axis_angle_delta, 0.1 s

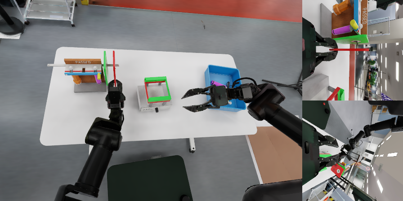R 389 -79 275, 0 97 -26, 93 10 36, 31. L 612 185 87, 94 -5 -33, -6 -100 0, 9. Camera 176 188 850, 37 -21 -91, -16 -97 16

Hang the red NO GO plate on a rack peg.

right position: 0.0 0.0 0.0; gripper: 3.2
left position: 0.0 0.0 0.0; rotation: 0.65 0.56 -0.52 0.1; gripper: 2.0
